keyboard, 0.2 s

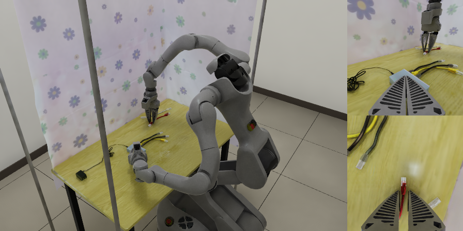R -145 1224 1724, -1 100 -1, -91 -1 42, 21. L -221 1203 1416, -20 35 91, 98 0 21, 0. Camera 1241, 0 56 83, 100 0 0

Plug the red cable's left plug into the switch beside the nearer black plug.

L> d1 f1
